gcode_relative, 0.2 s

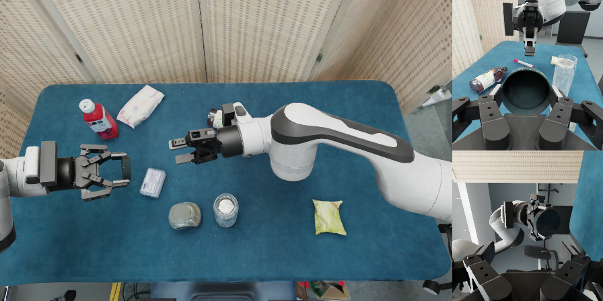R 431 110 290, -25 97 1, 1 1 -100, 85. L 404 246 246, 23 -91 -35, -97 -24 -1, 59. Camera 187 -13 879, 39 1 -92, 2 -100 0

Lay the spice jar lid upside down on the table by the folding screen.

T1 G91 G1 X5.8 Y-23.3 Z12.5
T2 G91 G1 X-1.6 Y19.7 Z-19.9 A7.5 B1.7 C-0.5 S19.1
